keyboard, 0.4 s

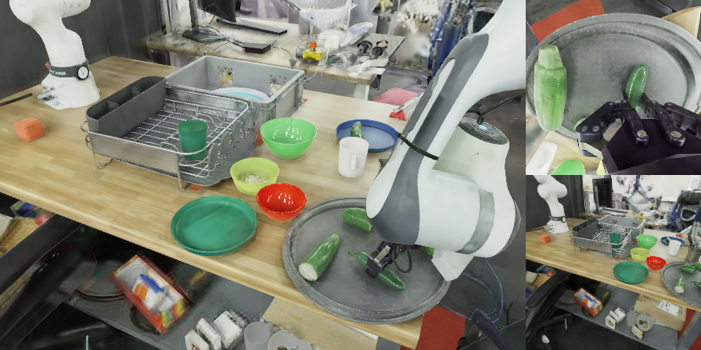R 215 579 544, -19 96 19, -71 0 -70, 27. Camera 602, 0 56 83, 100 0 0

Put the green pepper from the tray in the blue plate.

> d1 r57 w7 e1 x27
